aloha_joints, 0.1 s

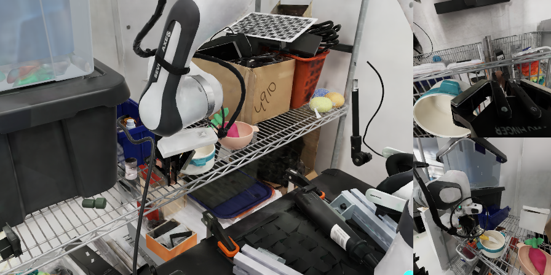R joints 14 40 -4 -120 1 165 15, 568 105 25, 7 -1 -100, 9 100 0, 14. Camera -100 467 555, 72 -51 -47, -58 -81 0
[0.250, 0.702, -0.062, -2.099, 0.021, 2.879, 0.266, 0.16]

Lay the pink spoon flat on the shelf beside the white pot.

[0.243, 0.697, -0.061, -2.111, 0.018, 2.893, 0.249, 0.00]
